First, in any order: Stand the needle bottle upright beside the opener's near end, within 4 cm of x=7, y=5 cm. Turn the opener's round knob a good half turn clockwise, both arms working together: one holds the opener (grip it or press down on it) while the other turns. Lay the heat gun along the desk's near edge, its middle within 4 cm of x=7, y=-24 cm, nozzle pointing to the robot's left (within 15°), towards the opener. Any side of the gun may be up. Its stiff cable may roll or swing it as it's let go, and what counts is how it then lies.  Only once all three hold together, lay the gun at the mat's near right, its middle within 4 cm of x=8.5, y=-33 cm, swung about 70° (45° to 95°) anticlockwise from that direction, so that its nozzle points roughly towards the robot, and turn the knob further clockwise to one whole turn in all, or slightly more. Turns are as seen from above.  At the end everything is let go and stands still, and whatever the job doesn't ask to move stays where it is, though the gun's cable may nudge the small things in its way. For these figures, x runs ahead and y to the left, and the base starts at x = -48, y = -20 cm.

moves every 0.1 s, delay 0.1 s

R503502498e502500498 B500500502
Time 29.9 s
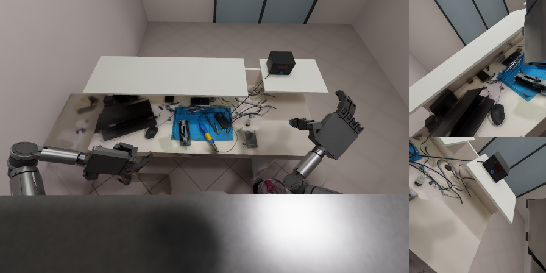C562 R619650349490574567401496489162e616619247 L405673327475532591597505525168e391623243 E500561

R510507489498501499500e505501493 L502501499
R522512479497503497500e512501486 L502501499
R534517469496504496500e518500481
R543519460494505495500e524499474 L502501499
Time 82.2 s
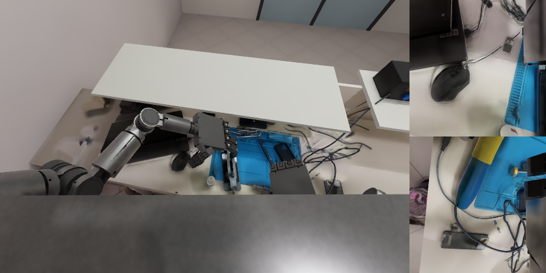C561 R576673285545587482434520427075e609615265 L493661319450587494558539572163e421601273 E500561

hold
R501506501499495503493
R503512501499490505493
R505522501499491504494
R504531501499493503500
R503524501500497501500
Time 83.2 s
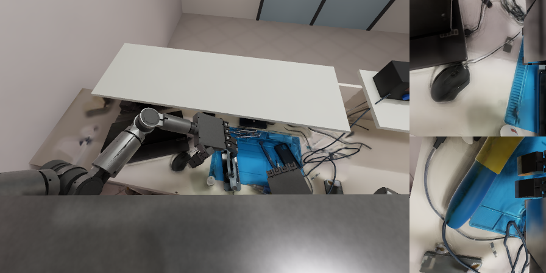C561 R577687285541590487443514419057e615614265 L493661319450587494558539572163e421601273 E500561

R500503500500500500492
R500503500500500500489
R500502500500500500491
R500501500500500500480
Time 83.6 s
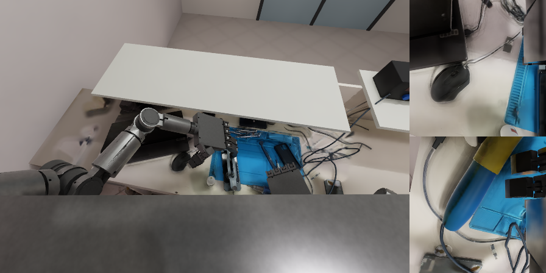C561 R577688285541590487443514419042e615614264 L493661319450587494558539572163e421601273 E500561

R500501500500500500483
R500500500500500500491
hold
hold
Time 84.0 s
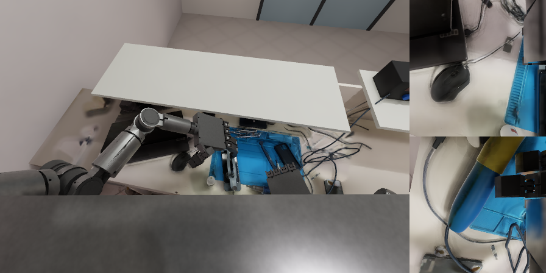C561 R577688285541590487443514419027e615614264 L493661319450587494558539572163e421601273 E500561

hold
R500499500500500500489
R500497500
R500492500500500500495
R500487500
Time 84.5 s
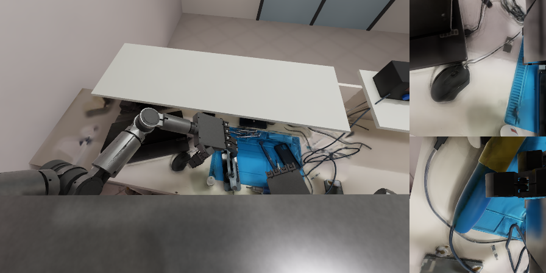C561 R577688284541590486443514419019e615614265 L493661319450587494558539572163e421601273 E500561

R500480500
R500475500
R500478500
R500483501
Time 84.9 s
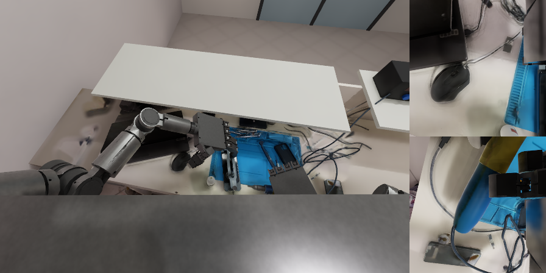C561 R577679284541590486443514419020e616613267 L493661319450587494558539572163e421601273 E500561

R500491501
R500497500
hold
hold
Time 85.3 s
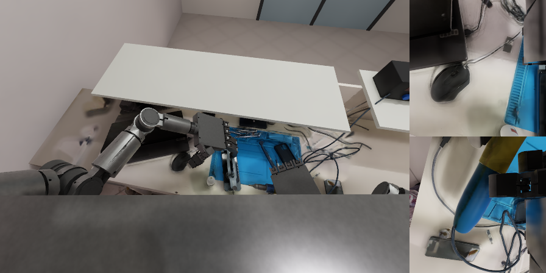C561 R577676284541590486443514419020e616612268 L493661319450587494558539572163e421601273 E500561

hold
R502499500507497503500
R504499500513494505500
R509498498521489507500
R512496499528485510500
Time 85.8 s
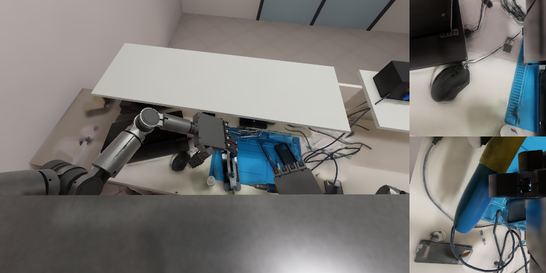C561 R578675285535594502447522418020e618613265 L493661319450587494558539572163e421601273 E500561

R518497498523477508500
R522498499517470506500
R526499502509465503500
R527499502502464499500
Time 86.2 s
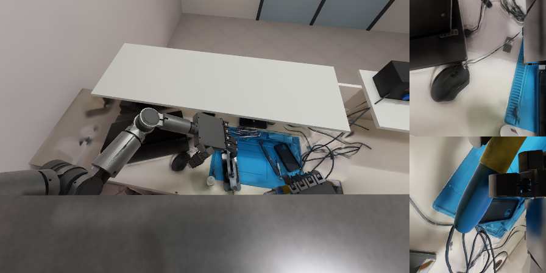C561 R585674284513591539475541412020e626612260 L493661319450587494558539572163e421601273 E500561

R529499504501463496500
R528501504502463493500
R525506503504467487500
R522509502506470482500
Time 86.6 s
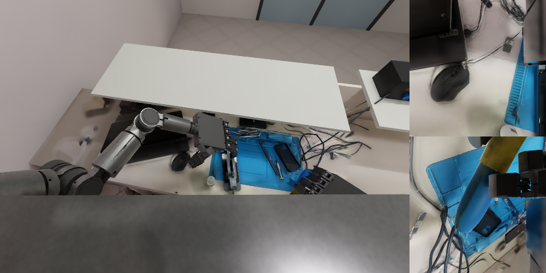C561 R596675285497590543528542414020e636603267 L493661319450587494558539572163e421601273 E500561

R515516502505478485500
R510523503504486490500
R504521500502493495500
R501517499501498498500
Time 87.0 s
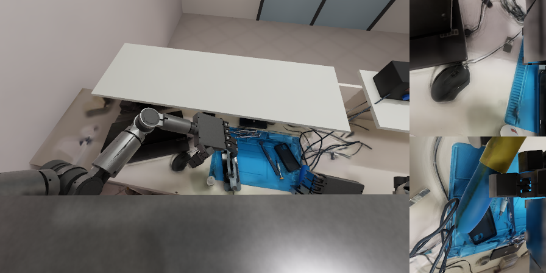C561 R603682285501587549558539429020e636601270 L493661319450587494558539572163e421601273 E500561

R500510499500500500504
R499505499
R500503499500500500510
R500501500500500500508
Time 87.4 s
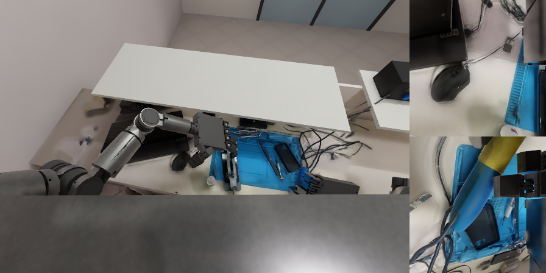C561 R603686285501587549559539429027e634605265 L493661319450587494558539572163e421601273 E500561

R500500500500500500512
R500500500500500500508
hold
hold
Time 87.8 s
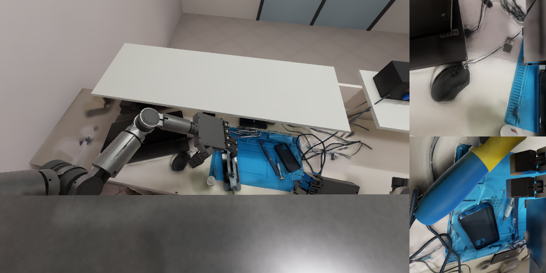C561 R603686285501587549559539430041e634605264 L493661319450587494558539572163e421601273 E500561

hold
hold
R500501500500500500506
R500501500500500500505
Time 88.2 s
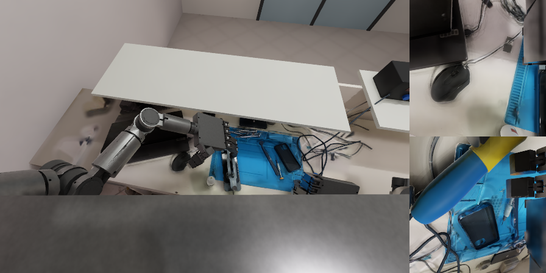C561 R603686285501587549559539429043e634605264 L493661319450587494558539572163e421601273 E500561

R500501500500500500506
hold
hold
hold
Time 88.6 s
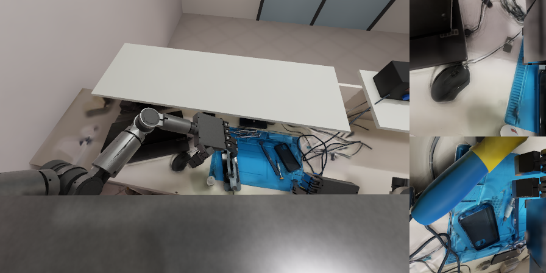C561 R603686285501587549559539429052e634606264 L493661319450587494558539572163e421601273 E500561

hold
hold
R500499499
hold
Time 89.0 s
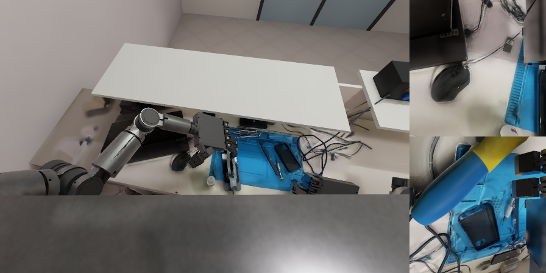C561 R603686285501587549559539430052e634605264 L493661319450587494558539572163e421601273 E500561

R500494500500500499511
R500488500499500498511
R500479502497500495512
R500473502496500493508
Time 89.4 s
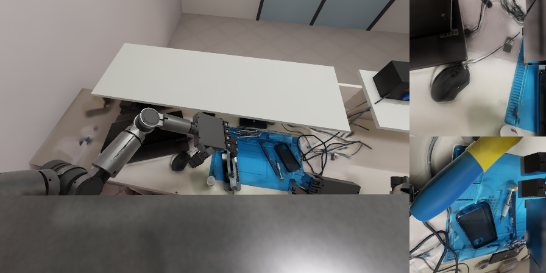C561 R602683285503588548561537429066e635599271 L493661319450587494558539572163e421601273 E500561

R499473503495500492506
R499478503495500491500
R499485503497500492500
R499490502497500494500
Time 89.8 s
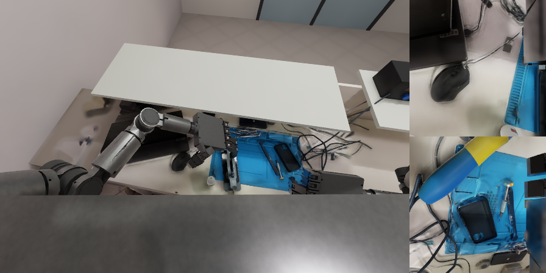C561 R602674285514590542565524428075e637582286 L493661319450587494558539572163e421601273 E500561

R499495500498500497500
R499498500
hold
hold
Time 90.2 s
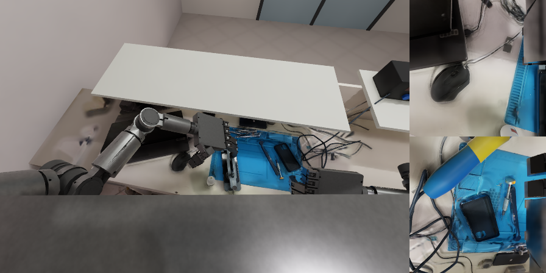C561 R602673286518590541566520427075e636577289 L493661319450587494558539572163e421601273 E500561

hold
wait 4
R491496501499498501488
R483493501498496501488
R468488503496494502488
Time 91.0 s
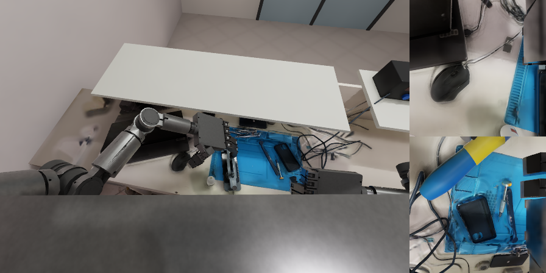C561 R600672285517590540567519428066e635575291 L493661319450587494558539572163e421601273 E500561

R457485504495492502492
R449484506494489503494
R442484505493488503500 Le494499505
R439490506494488503500 Le493499506
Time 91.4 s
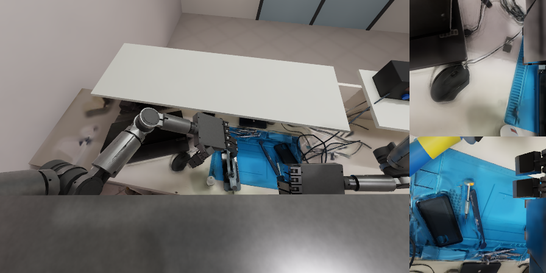C561 R581666286509594533575515436054e624568298 L493661319451587493558539572163e421601273 E500561

R438495505494487504500
R438499505494487504494
R438501505493487504494
R440501504493488504500 L500510500500501500500
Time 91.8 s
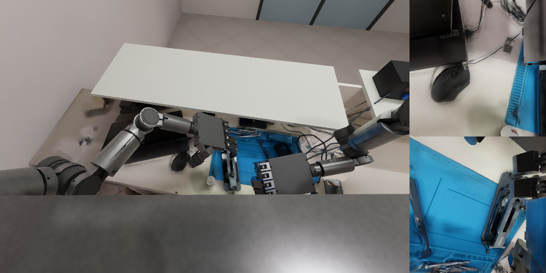C561 R555664288500597522585512449049e607566303 L493661320450586494558539572163e419600274 E500561

R442501504494488503500 L500520500
R454507503496490503500 L500519499
R465513502498493503500 L500514499
R482516500498497501500 L500511499
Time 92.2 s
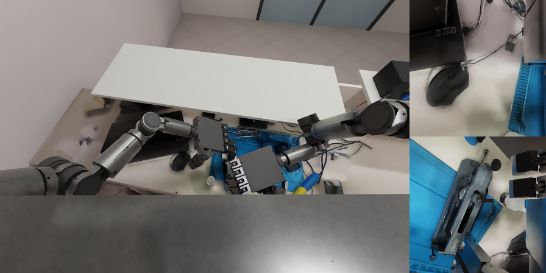C561 R534666290493599514592512462049e592572302 L492668320450586495558538572163e420600274 E500561

R494515500 L500510499
R499509499 L500506500
R500502499 Le495499504
Le495500503
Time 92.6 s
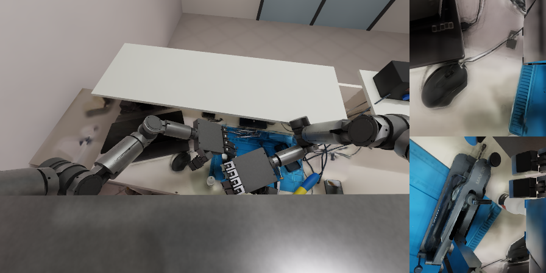C561 R531671289492599512592512463049e590578299 L493671319450587494558539571163e420600274 E500561

hold
hold
hold
hold
hold
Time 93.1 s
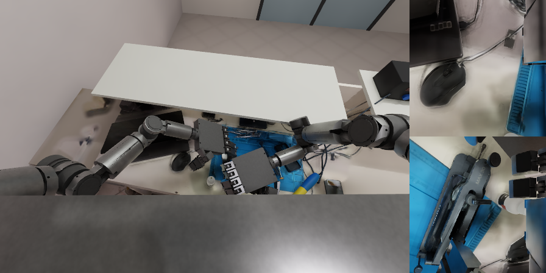C561 R531671289492599512592512463049e590578299 L493671319450587494559538571163e420600275 E500561

L500501500
hold
hold
hold
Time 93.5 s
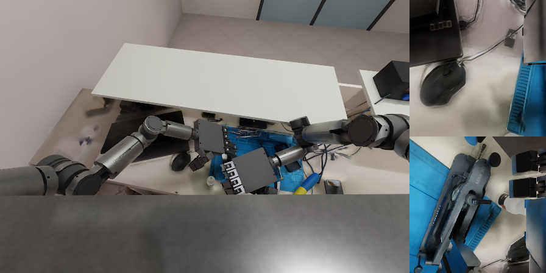C561 R531671289492599512592512463049e590578299 L493671319450587494558539571163e420600275 E500561

hold
hold
L500501500
L500502500
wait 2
L500501500
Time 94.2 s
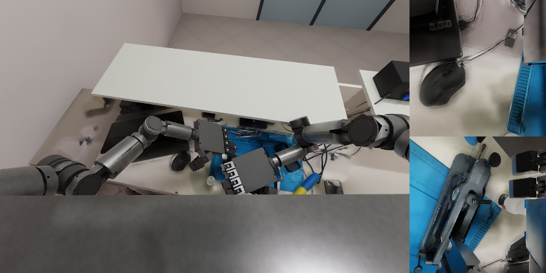C561 R531671289492599512592512463049e590578299 L493671319450587494559539571163e420599275 E500561

hold
hold
L500501500
R496510499501499500494
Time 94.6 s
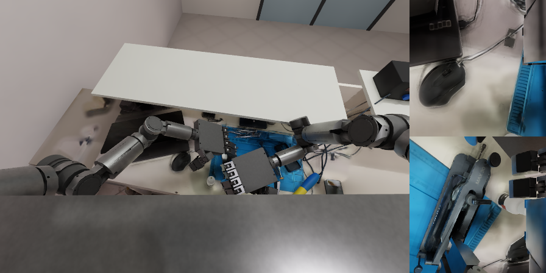C561 R531671289492599512592512463049e590579299 L493672319450587494559538571163e420599275 E500561

R491519498501499500494
R492518496500499500490 L500501500
R496513498500500500491
R498509499500500500483
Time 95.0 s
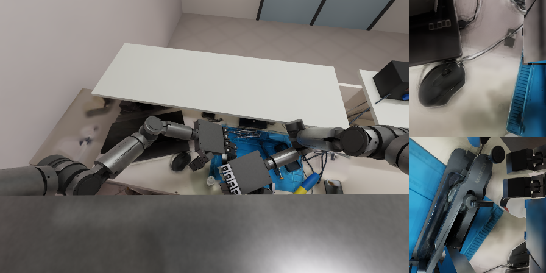C561 R528677289492599513592512464037e588585296 L493672319450587494559538571163e420599275 E500561

R498505498500500500486 L500501499
R498503499500500500487
R498501499500500500491 L500501500
R499501500500508500500
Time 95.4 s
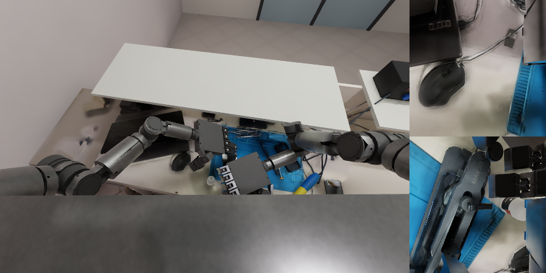C561 R528679288492599513593512464014e588587294 L493672319450587494559538571163e420599275 E500561

R499501501500516500500
R500501499499521500500 L500501500
R500500500500523500500
R501500500499525500500
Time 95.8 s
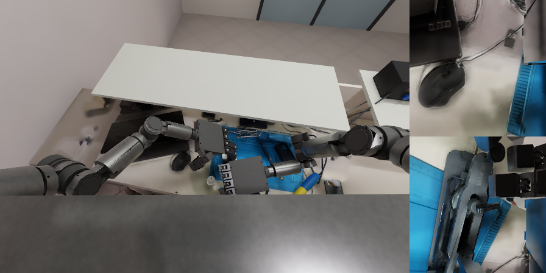C561 R526679288495599515581513443013e593586296 L493672320450587494559538571163e420599275 E500561

R500500499499528500500
R500500499499530500500 L500501500
R500500498498531500500
R500501498499531500500
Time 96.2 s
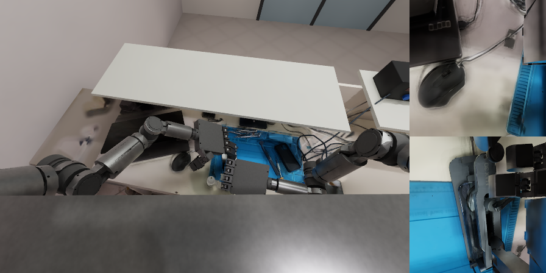C561 R526679289501599516550514415013e601590294 L493672320450587494559538571163e420599275 E500561

R499501498499530500500
R499502494498528501500
R498501494498528501500
R498501496498526500500 L500501500
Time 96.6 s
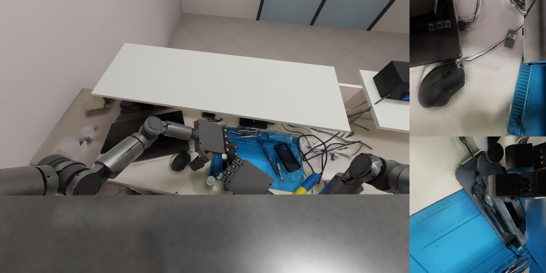C561 R526679289508599514507513401013e601603283 L493672320450587494559538572163e420599275 E500561

R497501496499524501500
R497500497500521501500
R498501496499519500500
R499500497499510500515
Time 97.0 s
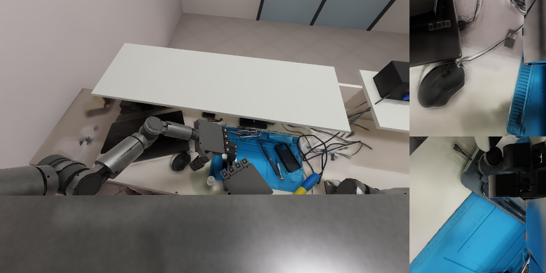C561 R525679289511599510472513405013e594613270 L493672320451587494559538572163e420599275 E500561

R499499497499502501515
R501494498500500500519
R501490498500500500513e498496506
R505484497500486500508
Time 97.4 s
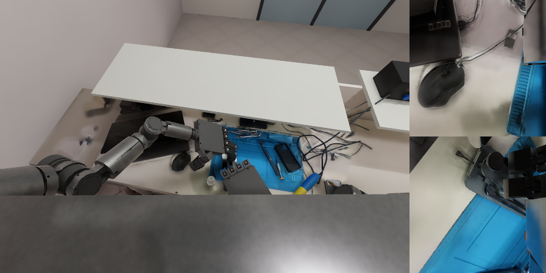C561 R525677288512599509468512406040e593612269 L493672320451587494559538572163e420599275 E500561

R510479497500472500500 L500501500
R511488502501463499500
R506497505501459499500
R507499508502455499500 L500501500
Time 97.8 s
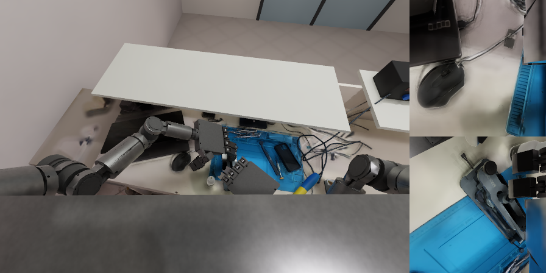C561 R526671285505599511512510401046e601600286 L493672320451587494558538572163e421599275 E500561

R506499510503453499500
R505500512504454499500
R501499511503455500500 L499501500
R500500508502461499500e464491500
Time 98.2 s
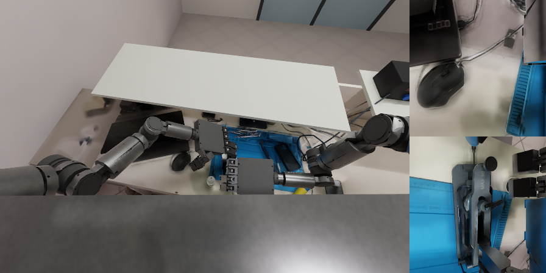C561 R529672287496599513573511432046e598580300 L493672320451587494558538572163e421599275 E500561

R498500507503466500500
R498500504502481500500 L500501500
R499501502501496500500
hold
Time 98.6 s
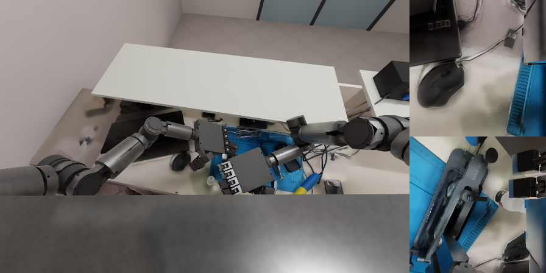C561 R528671290492599513593513465046e588580298 L493672320451587494558538572163e421599275 E500561

hold
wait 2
R499508500
R498516499
R498515498500500500488
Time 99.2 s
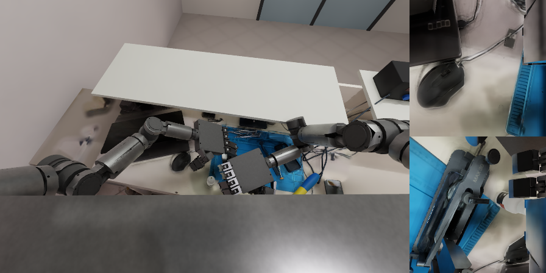C561 R528674290492599513593512464046e588582297 L493672320451587494558538572163e421599275 E500561

R498513498500500500488
R498508498500500500483
R497505498501500500486 L500501500
R498503499500500500486
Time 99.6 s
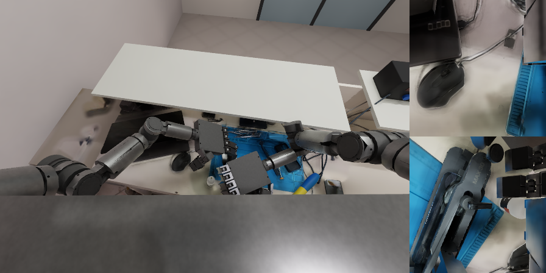C561 R527678289492599512592512464024e588588294 L493672320451587494558538572164e421599275 E500561

R499501499500500500491
R499501500501509500500
R499501500500517500500
R501500500499522500500
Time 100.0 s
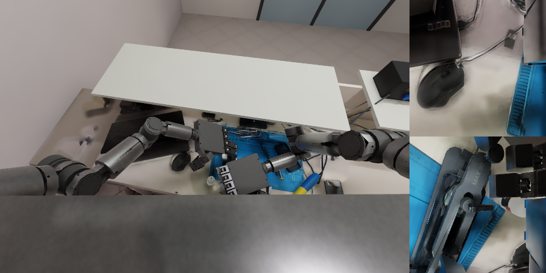C561 R526679288493599514589513456013e589587295 L493673320451587494558538572163e421599275 E500561

R501500500499525500500
R501500499499527500500
R500500499499530500500
R500500500499532500500
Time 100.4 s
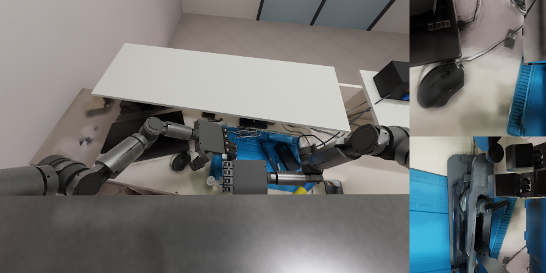C561 R526679289498599516566513426013e597587296 L493673320451587494558538572163e421599275 E500561

R501500499499533500500
R501501497499534500500
R499502494498534501500
R499501496498534501500
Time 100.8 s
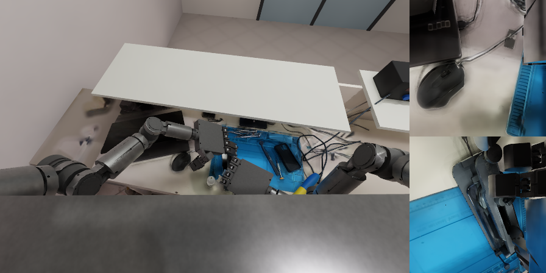C561 R526679290506599515521514403013e601598287 L493673320451587494558538572163e421599275 E500561

R499501495498532500500e477532460
R498502495499531501500e470527458 L500501500
R497501495499531501500
R497500496499528500500
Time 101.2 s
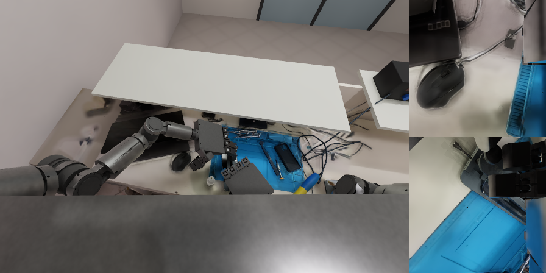C561 R526679290511599510472513405012e592611271 L493673320451587494558538572163e421599275 E500561

R497501496499526500500
R497500497500523501500
R497500496500521501500
R499500497499511500516
